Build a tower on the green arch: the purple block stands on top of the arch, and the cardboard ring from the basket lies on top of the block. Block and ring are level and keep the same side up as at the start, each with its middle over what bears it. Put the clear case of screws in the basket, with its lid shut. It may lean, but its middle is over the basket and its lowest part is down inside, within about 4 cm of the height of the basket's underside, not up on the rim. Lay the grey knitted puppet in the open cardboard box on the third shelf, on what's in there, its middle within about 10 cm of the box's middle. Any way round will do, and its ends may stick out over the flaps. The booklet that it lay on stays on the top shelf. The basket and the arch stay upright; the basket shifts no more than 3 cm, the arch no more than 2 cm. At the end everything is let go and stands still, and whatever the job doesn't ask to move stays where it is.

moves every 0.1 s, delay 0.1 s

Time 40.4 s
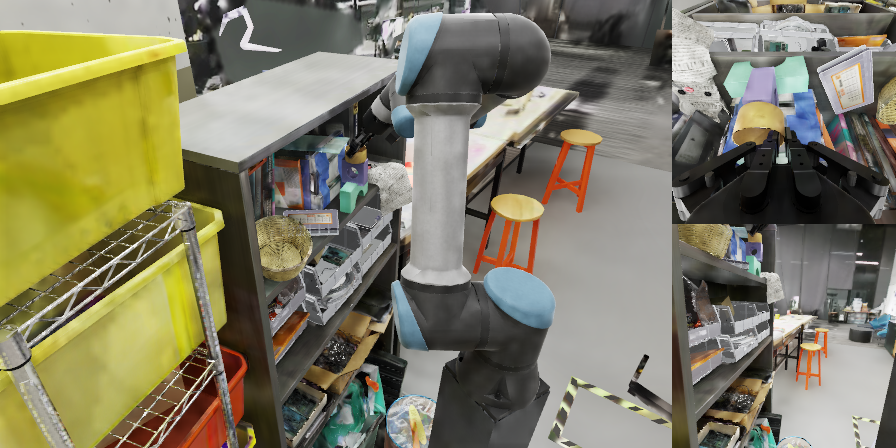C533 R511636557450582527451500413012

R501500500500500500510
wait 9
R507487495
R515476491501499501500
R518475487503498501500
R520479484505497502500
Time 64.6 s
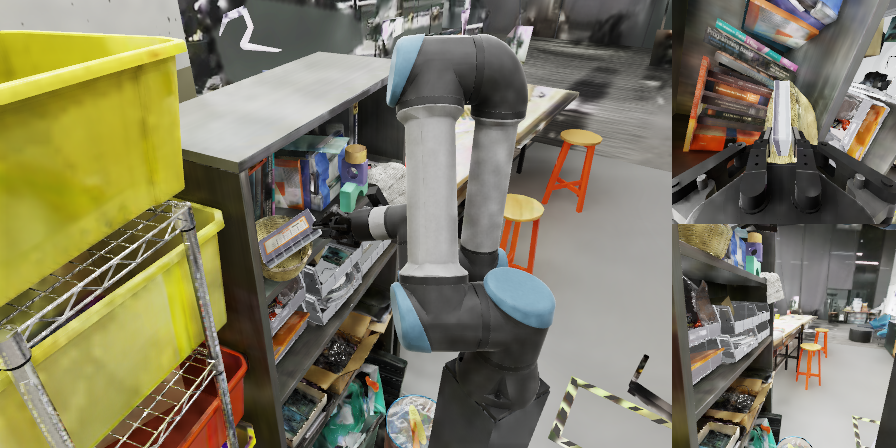C533 R490653482419539543547587511023

R498505499
R499504499
R499503499
R499503498
R499502499
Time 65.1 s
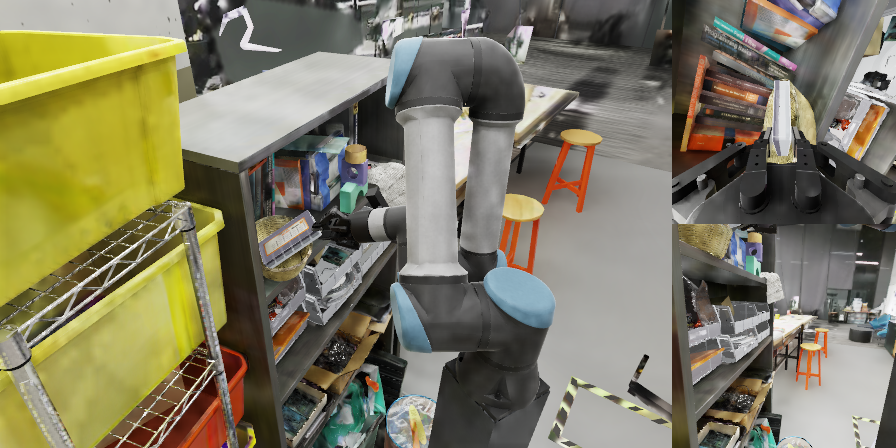C533 R490654482419539543548587511023

R499502499
hold
hold
hold
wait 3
R500499500500500500514
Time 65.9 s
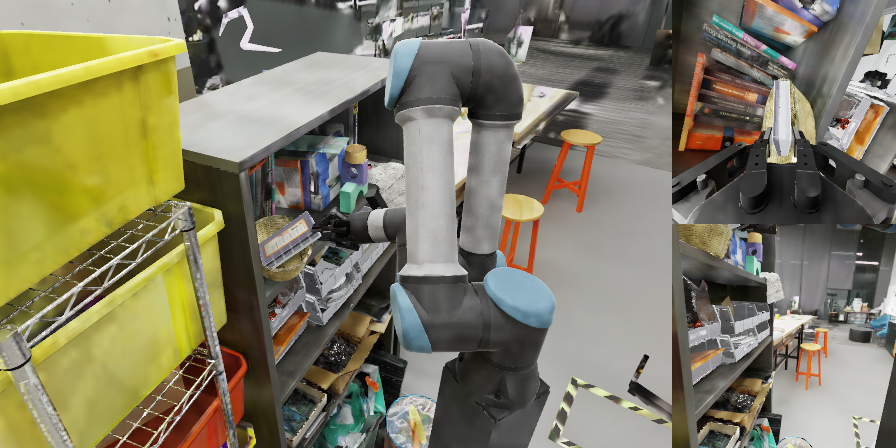C533 R489655482419539543548587511023

R500499500500500500509
R500499500500500500509
R500499500500500500509
R500500500500500500505
hold
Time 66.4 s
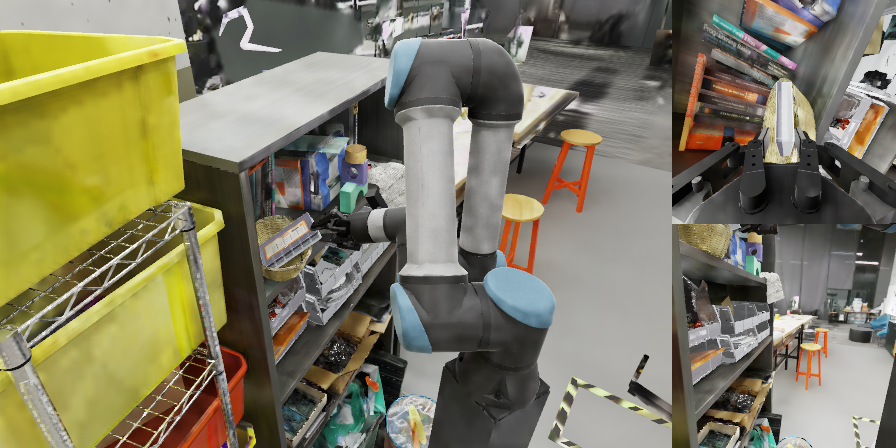C533 R489655482419539543548587511033

hold
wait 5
R500500500500500500509
R500500500500500500509
R500500500500500500509
R500500500500500500509
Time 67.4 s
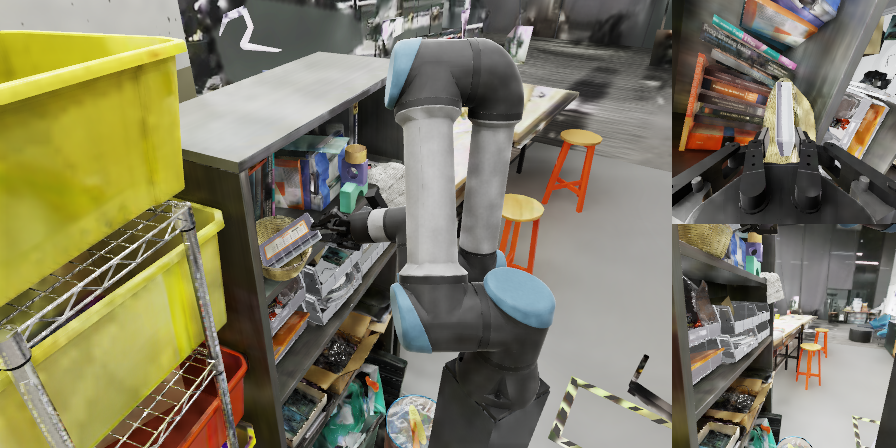C533 R489655482419539543548587511037

hold
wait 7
R505497497
R510494495
R514491493
R518489492
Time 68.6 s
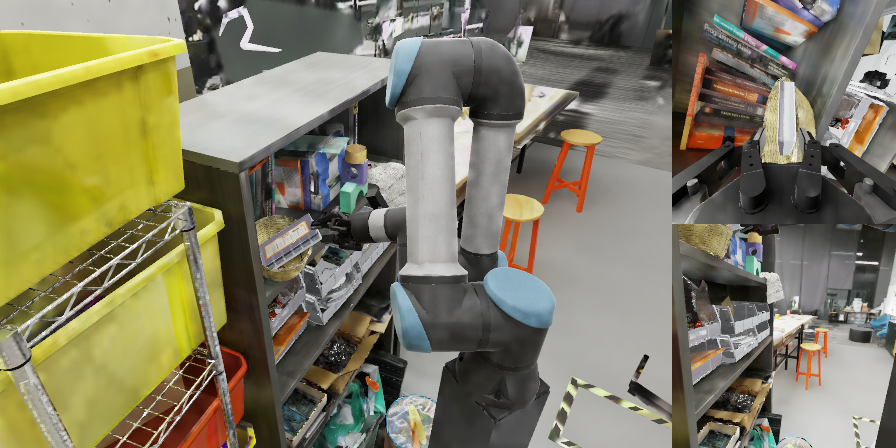C533 R490654481419539543548587511042

R518489492
R529480502500500500508
R539472511500500500508
R549463522500500500518
R556458530500500500518
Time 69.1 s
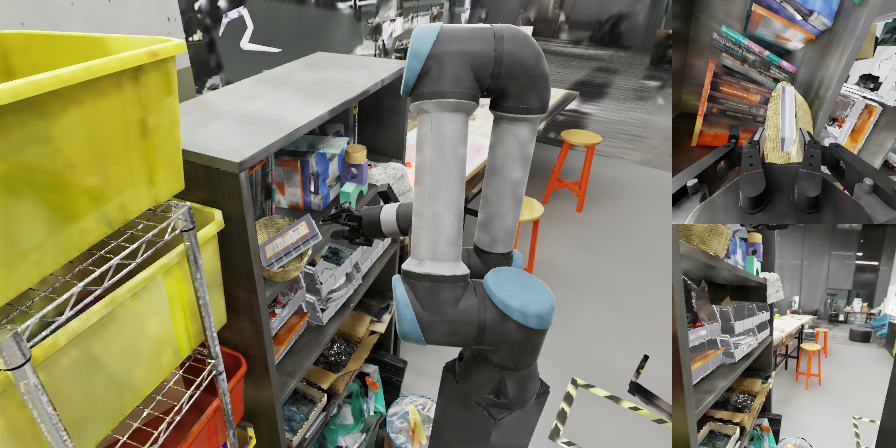C533 R497650481419540543548587511046

R544466524500500500511
R532475517500501500510
R520483511
R511490506
R506495503
